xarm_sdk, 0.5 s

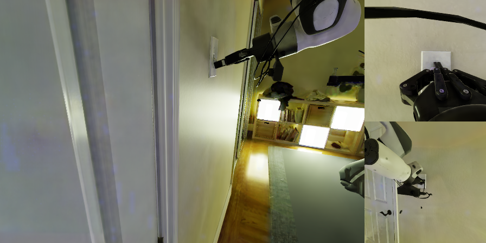R 733 -13 325, 90 27 -34, -29 96 -1, 1. Camera 415 542 329, 62 -72 -31, -76 -65 1
arm.set_servo_cartesian([733.3, -13.3, 324.5, -177.6, 69.9, -160.9])
arm.set_gripper_position(6)

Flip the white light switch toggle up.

arm.set_servo_cartesian([717.3, -17.8, 358.9, -179.7, 69.7, -163.3])
arm.set_gripper_position(0)
